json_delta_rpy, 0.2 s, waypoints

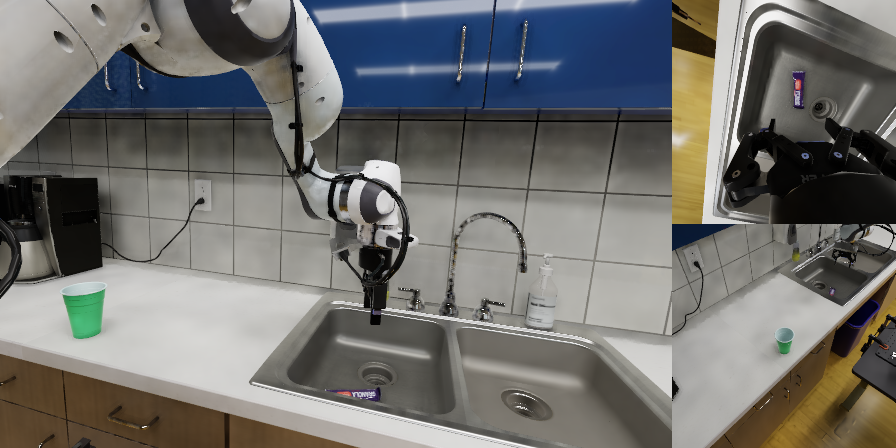R 624 -258 104, -1 0 -100, 94 33 -1, 87. Camera -87 -348 421, 96 25 -15, 26 -97 5

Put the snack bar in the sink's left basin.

{"arm": {"position": {"x": 2.6, "y": 0.4, "z": -0.3}, "rotation": {"roll": -0.1, "pitch": -0.6, "yaw": 0.0}, "grip": 1.00}}
